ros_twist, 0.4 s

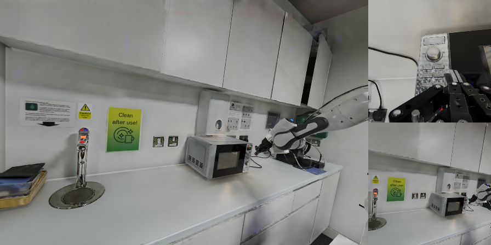R 592 -98 198, 60 -13 -79, 19 98 -2, 0. Camera -23 909 462, 86 -51 -9, -50 -86 11

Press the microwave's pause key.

twist: {linear: {x: 0.024, y: -0.016, z: -0.002}, angular: {x: 0.03, y: -0.08, z: -0.02}}
gripper: {position: 0.000}
